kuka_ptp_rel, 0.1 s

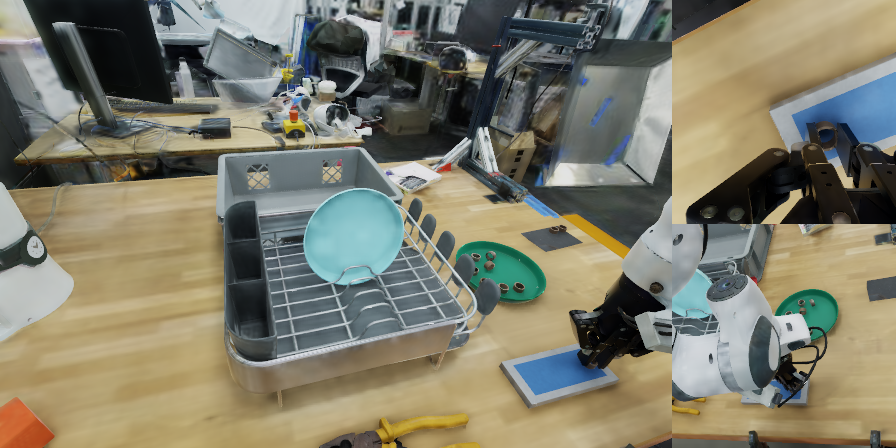R joints 12 15 -1 -166 1 182 30, 320 61 36, 0 0 -100, 37 93 0, 18. Camera 125 539 480, 79 -20 -58, -21 -98 5

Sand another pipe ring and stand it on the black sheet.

PTP_REL {A1 0.02, A2 -0.10, A3 -0.02, A4 0.00, A5 0.00, A6 -0.11, A7 0.00}
GRIP(0.0)
